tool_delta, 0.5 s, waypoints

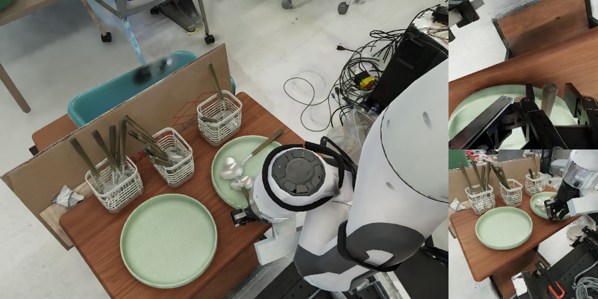R 73 773 335, -8 97 23, -94 0 -34, 40. Camera 822, 0 84 55, 100 0 0

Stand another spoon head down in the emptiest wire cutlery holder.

R500501502500500500496
